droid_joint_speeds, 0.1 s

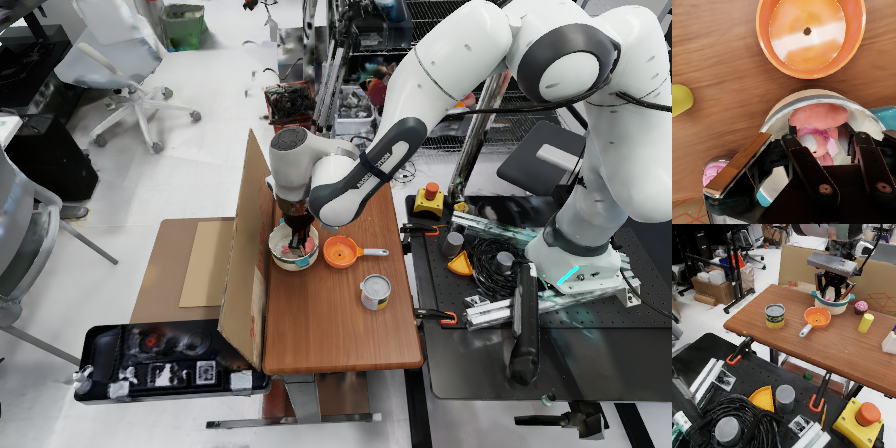R joints -2 36 1 -107 -3 142 8, 636 -4 37, -1 0 -100, 12 99 0, 44. Camera 527 554 824, 3 -63 -78, -100 -5 0

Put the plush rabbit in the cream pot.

[0.00, 0.01, 0.00, 0.01, 0.00, -0.01, 0.00, 0.95]
